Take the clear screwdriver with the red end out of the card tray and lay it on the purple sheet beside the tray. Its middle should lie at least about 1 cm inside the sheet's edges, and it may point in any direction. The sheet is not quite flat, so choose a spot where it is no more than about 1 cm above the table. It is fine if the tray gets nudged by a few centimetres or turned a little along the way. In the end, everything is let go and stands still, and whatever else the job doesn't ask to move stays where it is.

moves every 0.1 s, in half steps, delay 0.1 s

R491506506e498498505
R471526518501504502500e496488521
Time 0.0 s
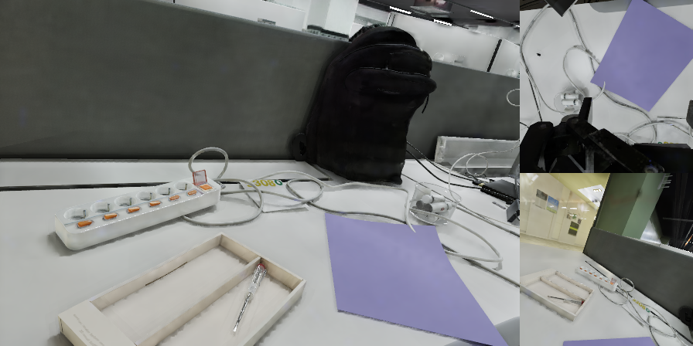C522 R588477364520597517409524467088e593416235

R436556539501508504500e489478548
R395594555501514508500e480466579
R358634564500518511500e469458610
R331670562499524513500e458456636
R312700548495530515500e444460656
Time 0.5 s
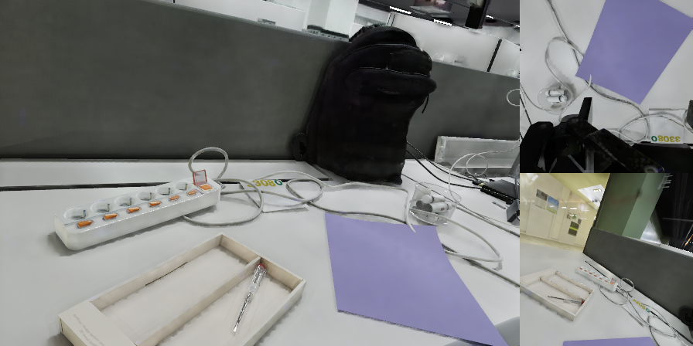C522 R570493372516597517406520474088e590412245

R365650529496524512500e455474619
R361662509494526513500e447482625
R355676487494532517500e438492629
R335704461490538519500e427502639
R379656462491530515500e440506608
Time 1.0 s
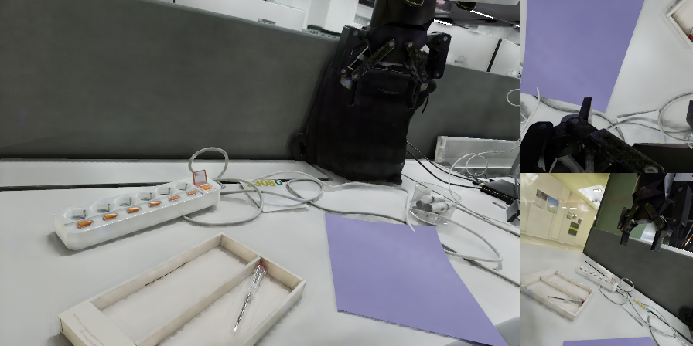C522 R541527372509599512401510490088e581408268

R385660445490532513500e435514610
R394656435490536513500e432524605
R395660415488538513500e429530602
R405654404487536512500e429534596
R427626415489532509500e439534579
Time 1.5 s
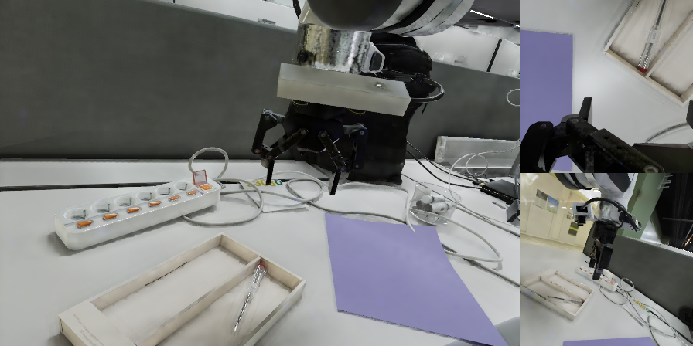C522 R520557358503600503400503509088e569411287

R455586441492524507500e457526554
R475544471495516504500e477516529
R490516491499512503500
R496500500501508502500
R494494502501506502500
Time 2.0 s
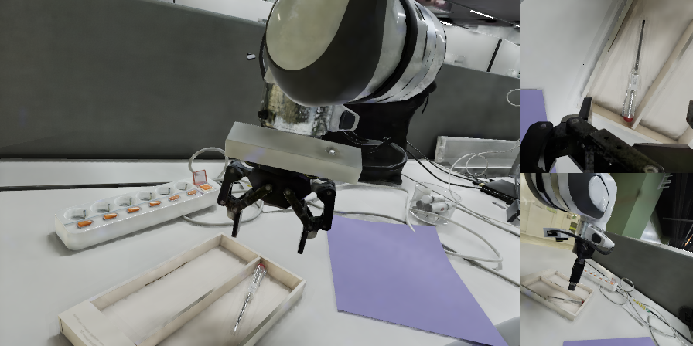C522 R515569351501600499401501517088e563415296

R494494502
R496494501
R496494501
R496494500
R497496499
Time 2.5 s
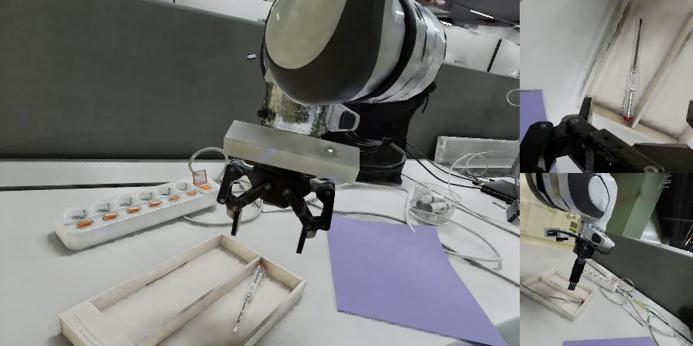C522 R515568351500600499402500519088e563415296

R497496499
R499496498
hold
hold
hold
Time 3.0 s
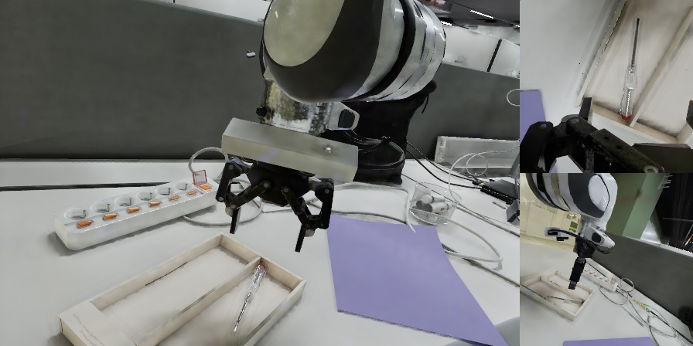C522 R514568351500600500402500519088e563415295

hold
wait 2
R501510497500502500460
R499518498500504500460
R499534498500504500460
R496550501500504500460
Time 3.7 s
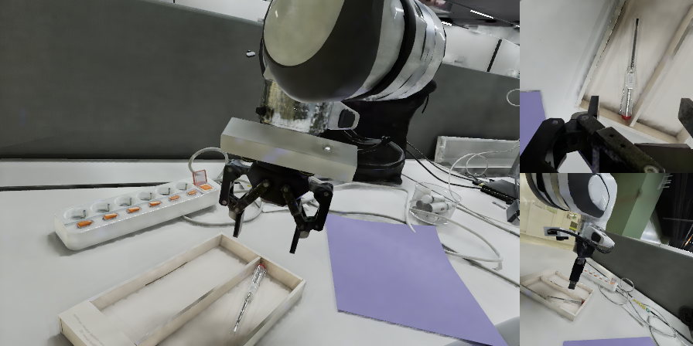C522 R514568351500600500402500521067e562415296

R497568503500504500463
R498578505500506500473
R499564509502504499482
R499562513502500499491
R498556516
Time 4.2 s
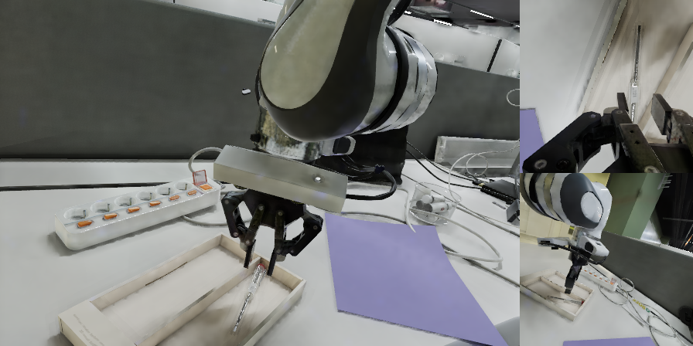C522 R514576349500600499403500524030e559418301

R496554517
R496550517
R495544515
R497538514
R497536514
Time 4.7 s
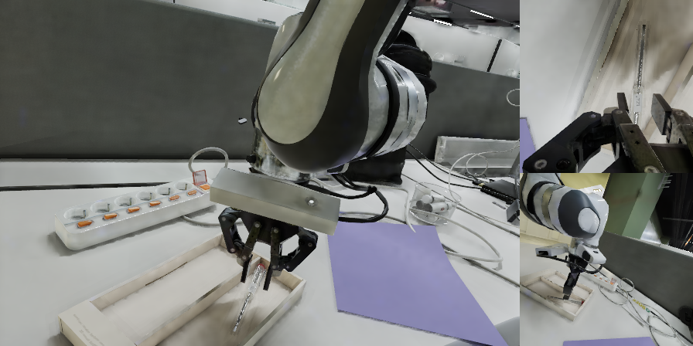C522 R514583349500600499403500524030e555422306

R499536513
R499538513
R499536513
R499532513
R499526513
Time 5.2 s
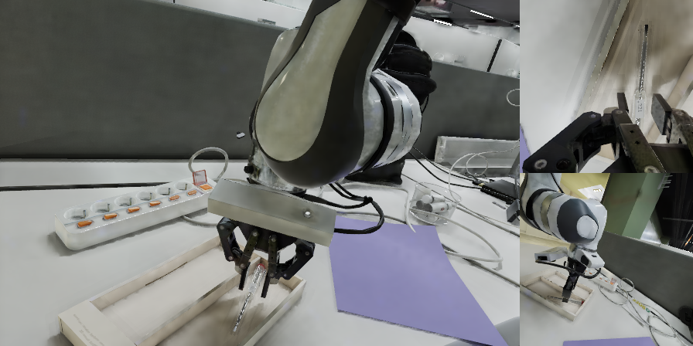C522 R514586349500600499403500524030e553424308

R499520513
R499518513
R499516513
R500516511
R500512506
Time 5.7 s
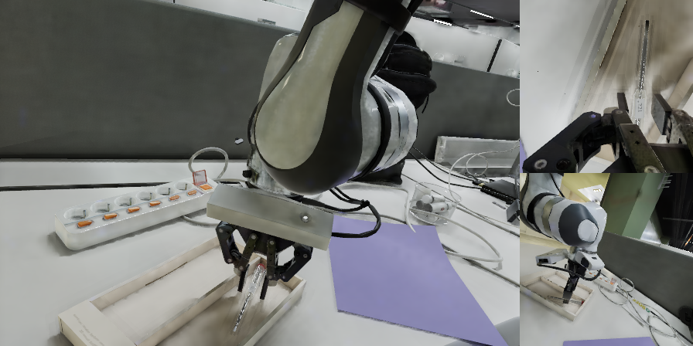C522 R514588351500600500403500524030e552426310

R499508503
hold
hold
R500496500
R502496499
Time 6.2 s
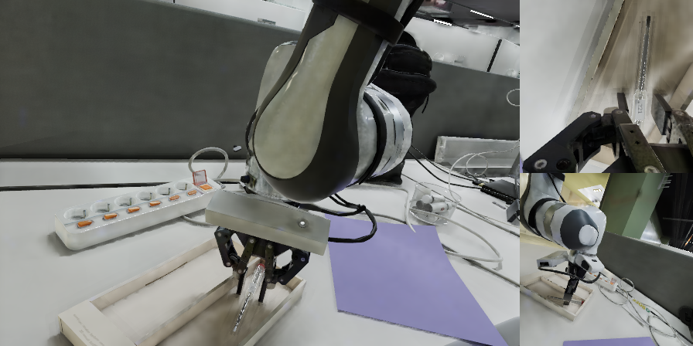C522 R513589351500600500403500523030e551427311

R502496499
R502496499
R502496499
R502496499
R502496499
R502496499
R502496499500502500470
R502496499500502500470
R502496499500500500473
R501496497500500500482
R501496497499500498489
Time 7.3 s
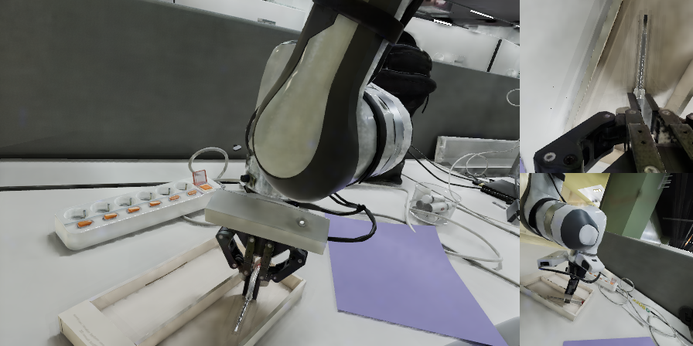C522 R513589351500600500403500524011e551427311

R503498497499500498489
R503498497499500498489
R503500497
R503500497
R503500497
R503500497
R501492493
R500486489
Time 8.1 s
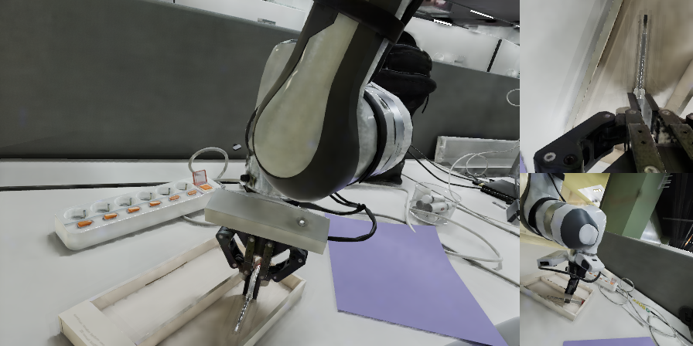C522 R513589351500600500403500524011e551426310

R498464490
R498442490
R497408493
R497382493
R500404494
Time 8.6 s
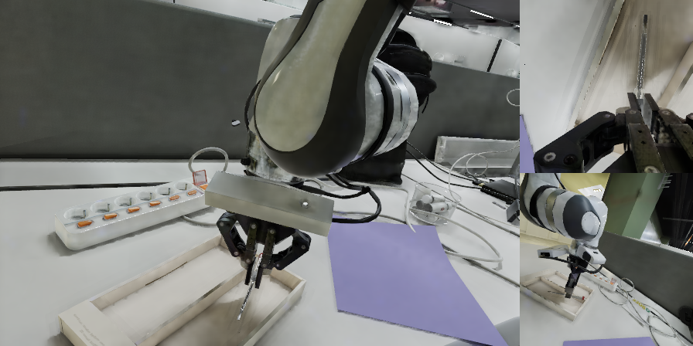C522 R513579350502600500403501524011e555421304

R504436494
R506472493
R506496493
R502506499
R497506503
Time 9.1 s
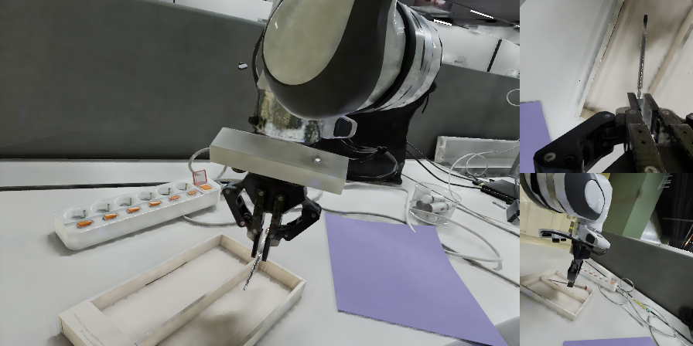C522 R514570349501600500403501525011e561416296

R494504507
R493504505
R493504505
R493504505
R493504505
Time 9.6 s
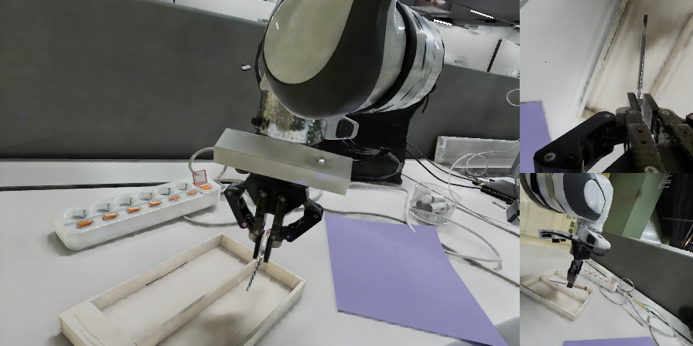C522 R514571349501600500403501524011e561416296

R494504507
R493504505
R495504504
hold
hold
hold
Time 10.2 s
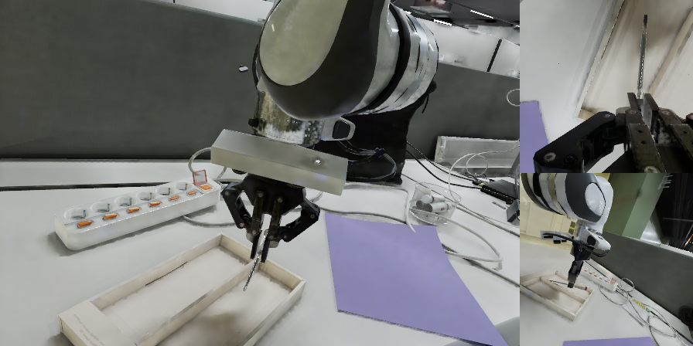C522 R513571350501600499403501524011e561416297

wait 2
R518498512
R536498526
R560498543
R577498553
R583498555
R582498553
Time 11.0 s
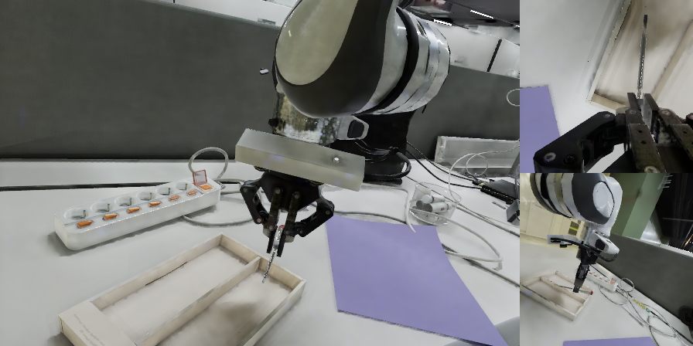C522 R522571357501600500403501524011e563416299

R581498551
R577500551
R576500554
R576500556
R574500554
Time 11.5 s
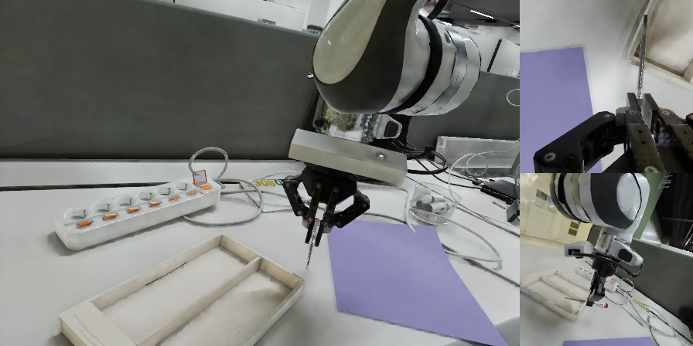C522 R537571367500600500403500524011e568416302

R576502556
R578502555
R575504552
R577506553
R577508553
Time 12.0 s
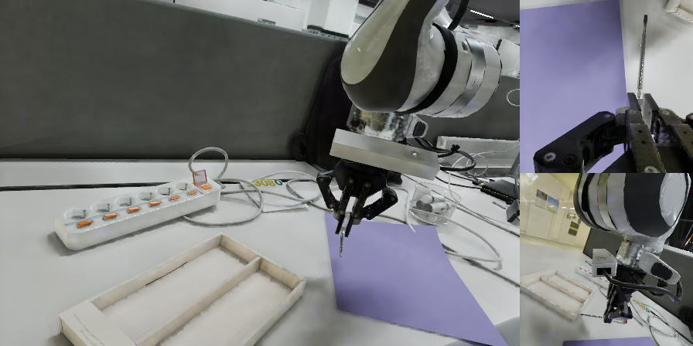C522 R550571377500600502403500524011e571417306

R574510550
R576518549
R576526549494498500490
R571530547494498500490
R555544536494500500490
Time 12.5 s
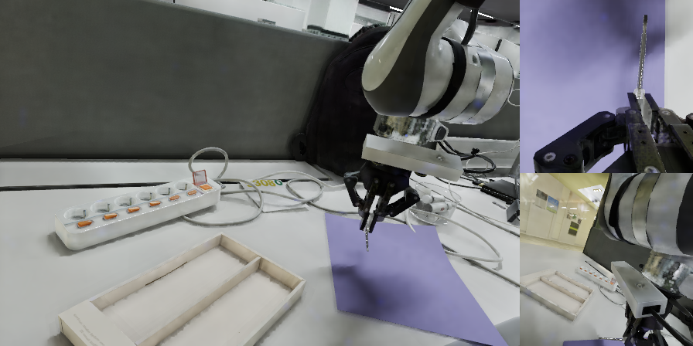C522 R565574388500600502403499524011e575421313

R538554526493500499490
R524556516
R516552513
R514544514
R513532512
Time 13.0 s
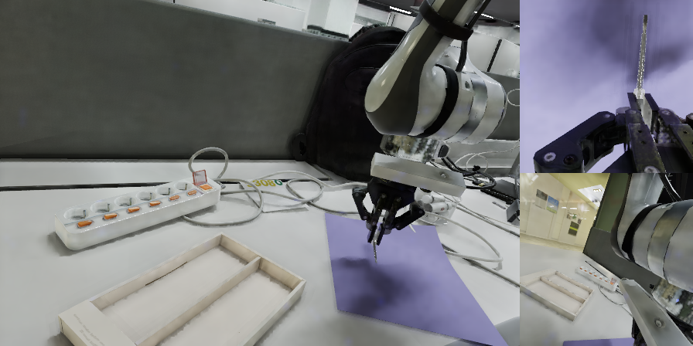C522 R570582391500600499403500524011e577427321

R511526511
R509522507
R507520506
R506522504
R506518504
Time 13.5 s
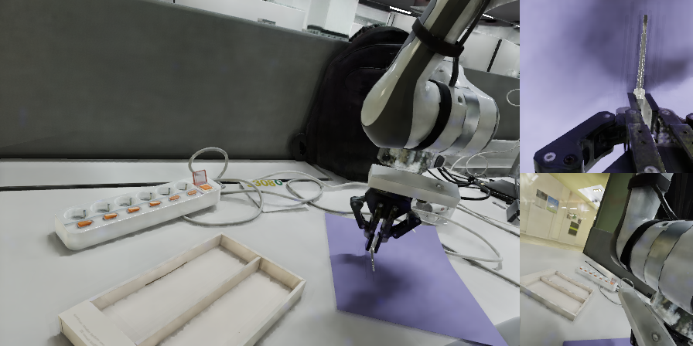C522 R571587391500600499403500524011e577430324

R506516504
R506512504
R506508504
R506504504
R506502504
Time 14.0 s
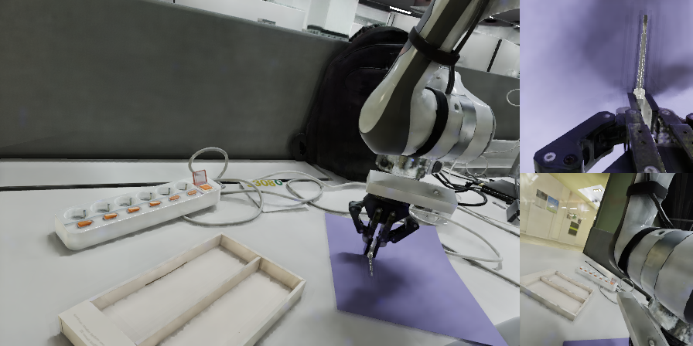C522 R571589391500600499403500524011e577431326

R506500504
R505502502
R504502500
hold
hold
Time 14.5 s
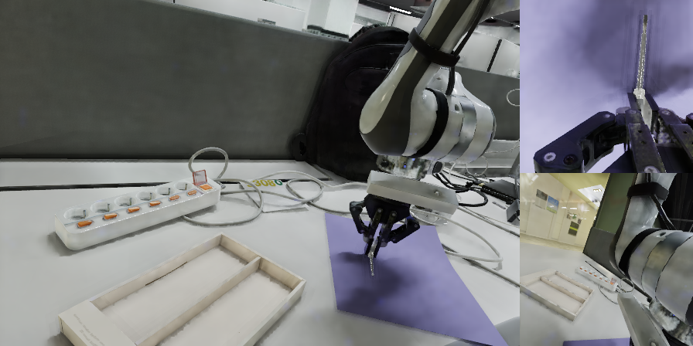C522 R572589392500600499403500524011e577431326

hold
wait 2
R500498500500500500540
R500496500500500500540
R500494500500500500540
R500490500500500500540
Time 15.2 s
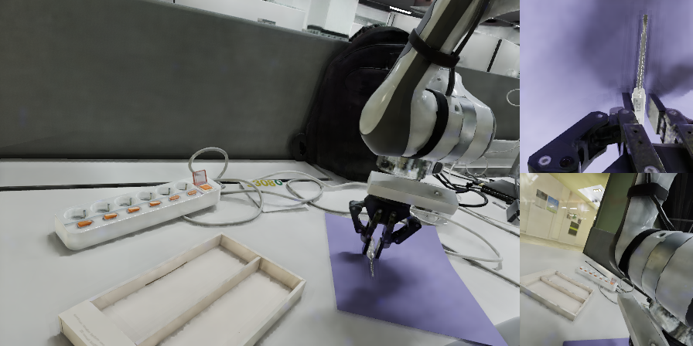C522 R572589392500600499403500524025e577431326

R500474500500500500540
R501456497500500500540
R500416496500500500540
R501382491498500501532
R501348482496500500523
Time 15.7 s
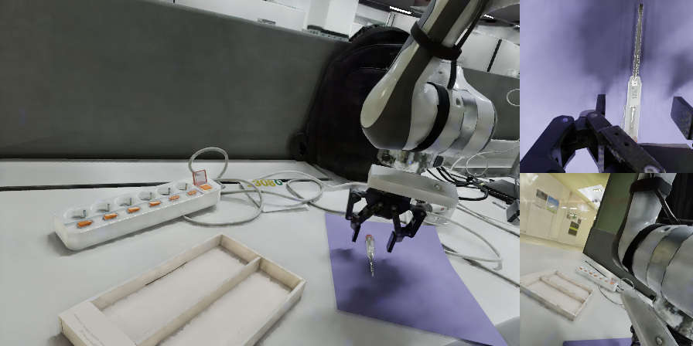C522 R572583395500600502403500524074e577428322

R502328473496500500514
R502366467496500500506
R502414462
R503460460
R504488462494500500500
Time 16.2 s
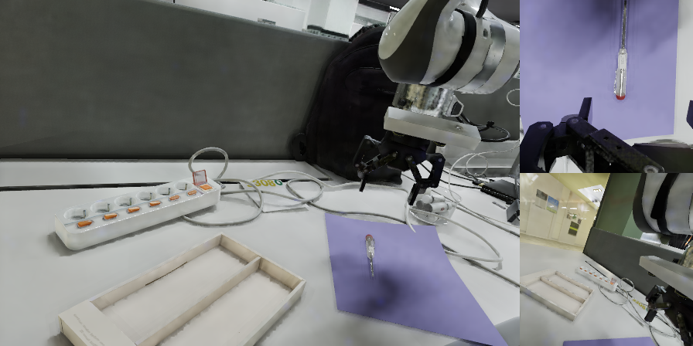C522 R571562396500600503403499524088e578419309

R504498466494500500500
R502496473494500500500
R500490478
R497488488
R497488493
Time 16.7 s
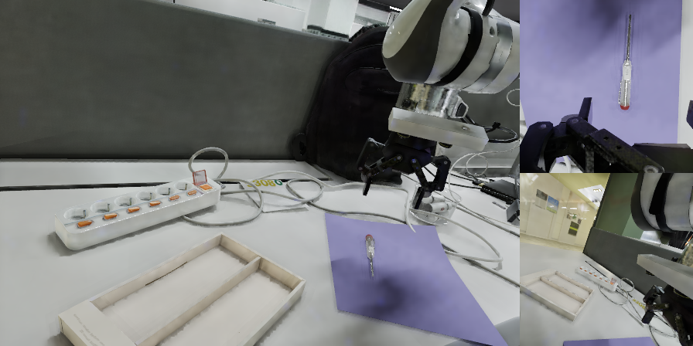C522 R572562392500600500403500524088e579418307

R497492497
hold
hold
R498504501
R501504502
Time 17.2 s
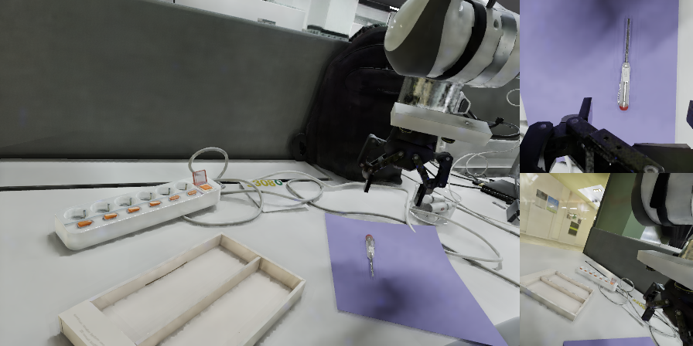C522 R572561392500600500403500524088e579417306

R501504502
R501504502
R499504503
R499504503
R499504503
R501504502
R501504502
R501504502
R501504504
R500502504
R500502504
R500500504
R500500504
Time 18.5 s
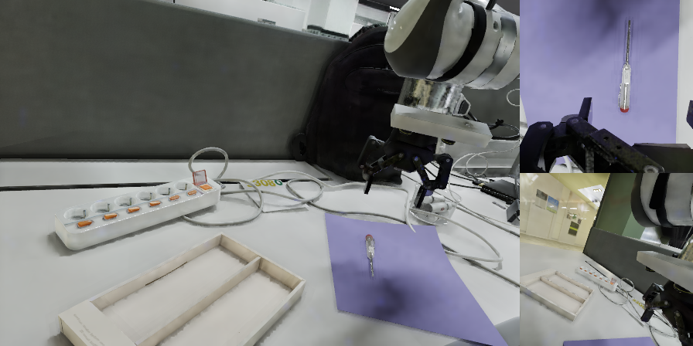C522 R572561391500600499403500524088e579417306

R500500504
R500500504
R500500504
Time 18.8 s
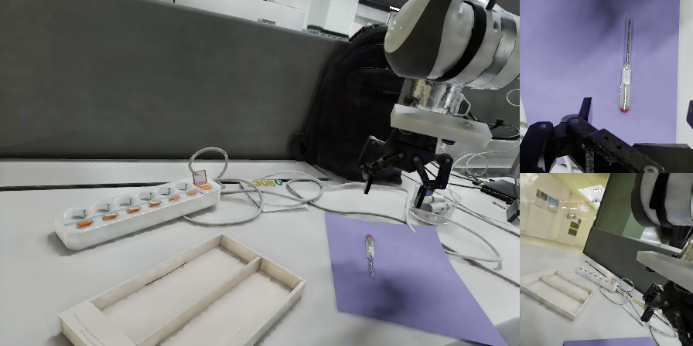C522 R572561391500600499403500524088e579417306

done
